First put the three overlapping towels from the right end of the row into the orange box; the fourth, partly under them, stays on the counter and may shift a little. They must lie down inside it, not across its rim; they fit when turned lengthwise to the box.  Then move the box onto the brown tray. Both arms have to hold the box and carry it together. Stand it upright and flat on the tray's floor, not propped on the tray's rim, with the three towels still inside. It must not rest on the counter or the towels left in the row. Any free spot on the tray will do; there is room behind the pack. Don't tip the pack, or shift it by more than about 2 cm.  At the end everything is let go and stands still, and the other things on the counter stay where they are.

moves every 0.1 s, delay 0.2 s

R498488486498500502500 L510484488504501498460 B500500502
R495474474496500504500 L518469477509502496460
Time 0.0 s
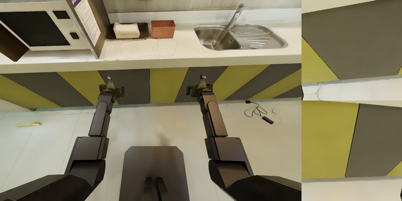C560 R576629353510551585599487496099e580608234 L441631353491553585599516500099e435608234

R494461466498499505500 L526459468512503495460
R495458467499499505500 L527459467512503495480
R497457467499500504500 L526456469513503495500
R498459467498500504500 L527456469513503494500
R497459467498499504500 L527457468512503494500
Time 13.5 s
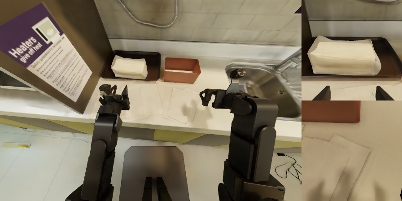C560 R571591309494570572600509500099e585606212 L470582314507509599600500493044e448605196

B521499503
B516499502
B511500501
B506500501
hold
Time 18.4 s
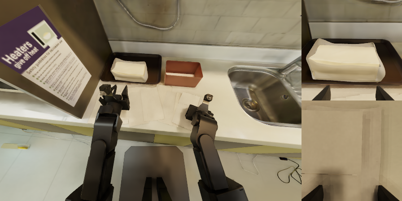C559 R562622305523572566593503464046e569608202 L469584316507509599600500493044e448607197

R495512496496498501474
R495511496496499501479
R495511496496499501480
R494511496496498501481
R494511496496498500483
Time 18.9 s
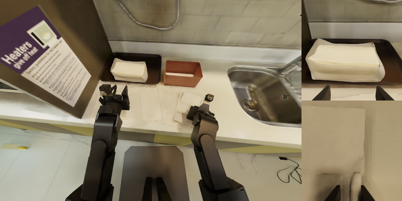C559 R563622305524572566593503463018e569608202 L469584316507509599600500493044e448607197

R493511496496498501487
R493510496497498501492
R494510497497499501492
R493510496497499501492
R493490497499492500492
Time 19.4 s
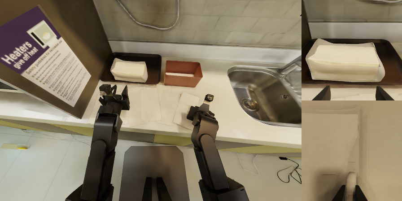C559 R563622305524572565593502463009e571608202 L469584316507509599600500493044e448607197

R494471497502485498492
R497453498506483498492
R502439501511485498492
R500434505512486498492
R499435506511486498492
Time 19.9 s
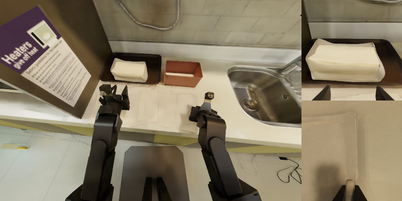C559 R561613303511572569599501484008e581606204 L469584316507509599600500493044e448607197

R496442512511484499492
R497451514511482499492
R500467515507482498492
R501475516506482497492
R498480519505482498492
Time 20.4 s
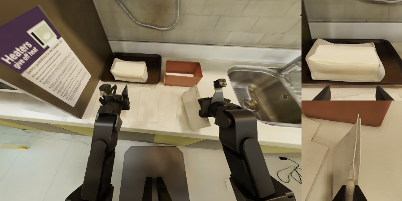C559 R558595306488566574599501515008e598601213 L469584316507509599600500493044e448607197

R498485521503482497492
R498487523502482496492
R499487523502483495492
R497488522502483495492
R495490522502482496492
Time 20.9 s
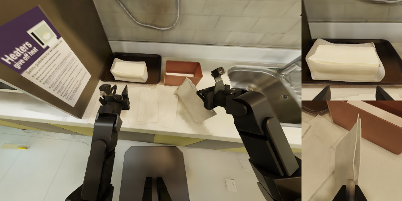C559 R555591313467566567589498545008e613593225 L469584316507509599600500493044e448607197

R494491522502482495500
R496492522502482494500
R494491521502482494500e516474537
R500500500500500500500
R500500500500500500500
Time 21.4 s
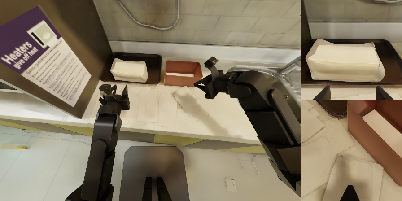C559 R551588323451570552567491574000e622584240 L469584316507509599600500493044e448607197

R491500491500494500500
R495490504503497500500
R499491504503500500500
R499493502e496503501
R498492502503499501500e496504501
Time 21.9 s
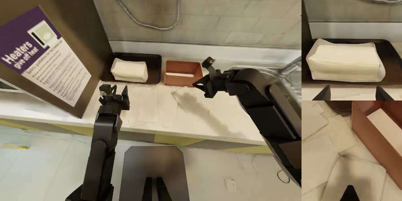C559 R551590322451571551567493574000e624581242 L469584316507509599600500493044e448607197

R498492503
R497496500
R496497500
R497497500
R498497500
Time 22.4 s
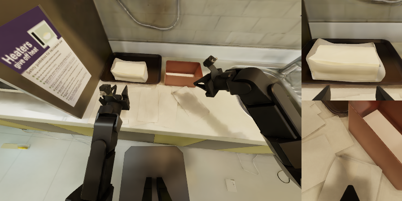C559 R552589323452571552567492574000e624581242 L469584316507509599600500493044e448607197

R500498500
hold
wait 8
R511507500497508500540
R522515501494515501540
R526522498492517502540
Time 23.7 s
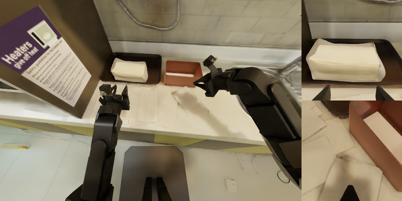C559 R552589323452570553568492573003e624582241 L469584316507509599600500493044e448607197

R526524497491517502540
R523528498493515501540
R519534499494513501540
R511542498494507501530e498504486
R506543498497502500517e499502489
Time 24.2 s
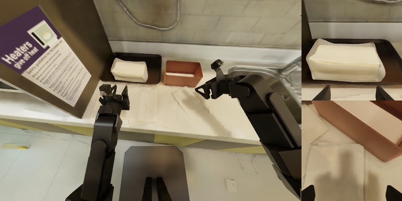C559 R564599324466575558586500550083e622585233 L469584316507509599600500493044e448607197

R505540497497500498506
R504538494496501499500
R502531497497501500500
R499527496497500500500
R500524496
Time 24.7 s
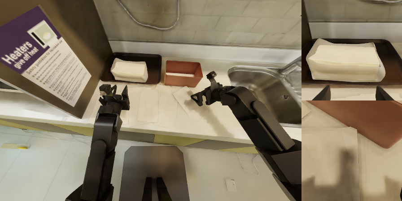C559 R566612325467574558588501548098e621587229 L469584316507509599600500493044e448607197

R500516495
R500515495
R499514496
R499516496
R500516495
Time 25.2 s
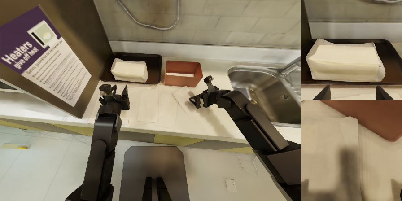C559 R567618325467575558588501548098e620588228 L469584316507509599600500493044e448607197

R500515496
R500515496
R499513496
R499510495
R499508495
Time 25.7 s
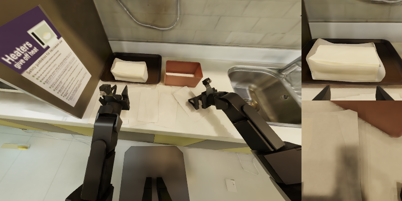C559 R567622325467575558588501548098e620588228 L469584316507509599600500493044e448607197

R499508495
R499508495
R499508495
R499507495
R499506496
R499506496
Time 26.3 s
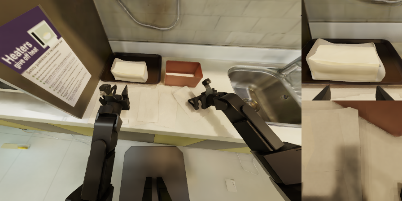C559 R567622325467575558588501548098e619588228 L469584316507509599600500493044e448607197

R499505497
R499505497
R500505497
R500504497
R500504497
R500505497
R500504497
R500504497
R499504497
R500504497
R500504497
R500504497498500500460
R500504497498500500460
R504504499499501499460
R511504502499502498460
R510506501498502498460
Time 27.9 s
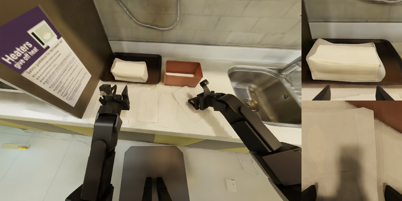C559 R563623323465574557587503550060e619589228 L469584316507509599600500493045e448607197

R506506499498501499461
R505506498498500499477
R504506498498500499492
R503505498498500499492
R503505498498500499492
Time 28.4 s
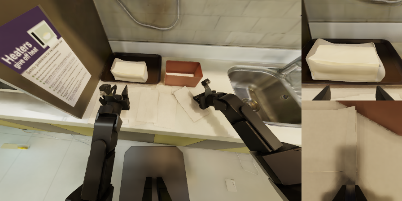C559 R565623324467574558588502548009e619588228 L469584316507509599600500493045e448607197

R503485498500495500492
R502466498503489501492
R504449502507486501492
R505434510511487502492
R503425515513489502492
R502425515513490502492
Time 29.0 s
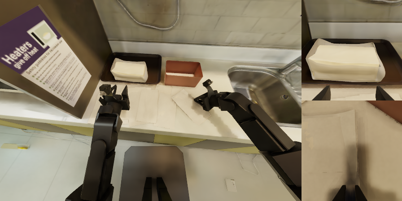C559 R564617320456575549579507561008e624583229 L469584316507509599600500493045e448607197

R496436514511487502492
R494447515511484501492
R489459520509483498492
R486472522506484495492
R482474525506484494492
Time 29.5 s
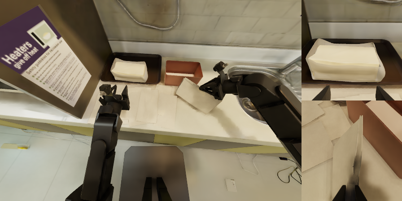C559 R561595322441568544561502579008e631574238 L469584316507509599600500493045e448607197

R482475525507484494492
R479476525508484494492
R480477523508486493492
R487479518507492496492
R489479516508493496492
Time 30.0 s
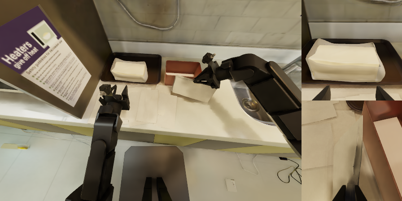C559 R553591330441575529534491594008e628570256 L469584316507509599600500493045e448607197

R490482514509492493492
R487478517509492495492
R490478512507495498492
R495481511507497498492
R495482510507497498492
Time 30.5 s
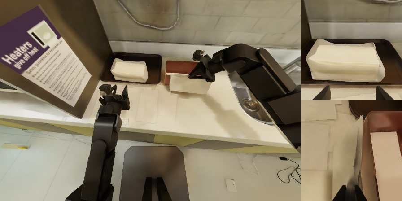C559 R548589335445579526519482596008e624568267 L469584316507509599600500493045e448607197

R491479511507496498492
R491479511508496497492
R491480512508496498492
R492480511508496498492
R494481509506498500492e500488510
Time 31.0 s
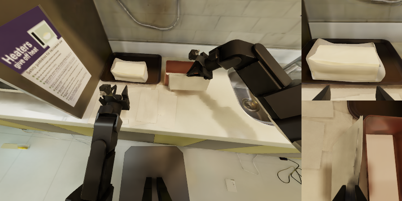C559 R546589337449582527512476596008e622566271 L469584316507509599600500493045e448607197

R496481507505499501492e503489506
R500483505504499501492
R501482506505500501492
R501481506505500501492
R500481506505500501492
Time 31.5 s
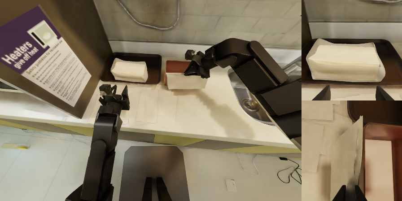C559 R544589338450582526509474596008e620565274 L469584316507509599600500493045e448607197

R501485504504500501492
R501490501
R501494501
R500496501
R500498501
